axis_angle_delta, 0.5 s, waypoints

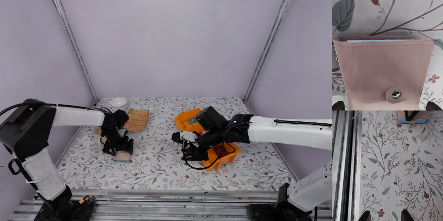R 169 -52 155, 3 66 -75, 100 -5 -1, 33. L 254 245 33, -3 -14 -99, -4 -99 14, 90. Camera -169 8 666, 77 2 -64, 2 -100 -1

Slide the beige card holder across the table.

right rotation: 0.93 -0.19 -0.33 0.1; gripper: 3.2
left position: -0.1 0.0 -1.0; rotation: -0.08 -0.25 -0.97 1.1; gripper: 8.5
